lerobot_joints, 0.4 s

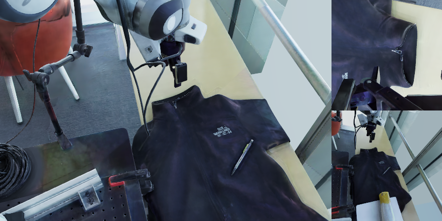R joints 40 33 1 -109 -3 143 31, 474 413 177, 0 0 -100, -20 98 0, 89. Camera 321 -222 867, 13 59 -80, 98 -21 0
{"j1.pos": 40.5, "j2.pos": 33.1, "j3.pos": 0.5, "j4.pos": -108.8, "j5.pos": -2.6, "j6.pos": 142.7, "j7.pos": 31.2, "grip.pos": 100}

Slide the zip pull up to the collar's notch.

{"done": true}
